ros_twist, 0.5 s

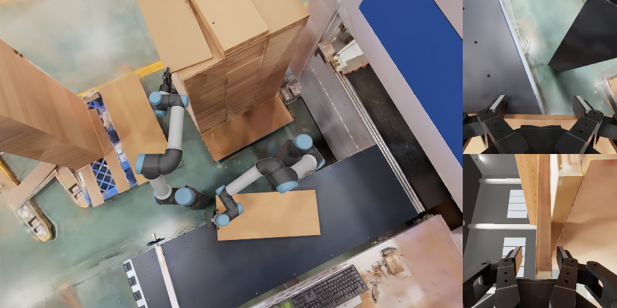R -760 -203 415, -84 54 1, 0 1 -100, 45. L 223 -342 15, -9 -24 -97, -93 37 0, 85. Camera 196 -194 1941, -18 8 -98, 42 91 0

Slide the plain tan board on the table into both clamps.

right_twist: {linear: {x: -0.007, y: 0.005, z: 0.000}, angular: {x: 0.00, y: 0.00, z: 0.00}}
right_gripper: {position: 0.045}
left_twist: {linear: {x: 0.002, y: 0.003, z: 0.001}, angular: {x: 0.00, y: 0.00, z: 0.00}}
left_gripper: {position: 0.085}
